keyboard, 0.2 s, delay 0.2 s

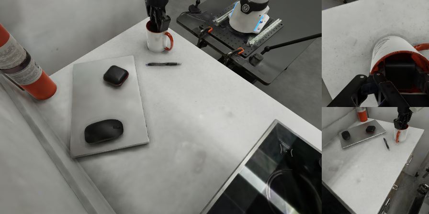R -12 458 578, -2 100 0, 50 1 -87, 41. Camera 530, 0 88 47, 100 0 0

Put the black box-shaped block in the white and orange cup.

> r1 z15
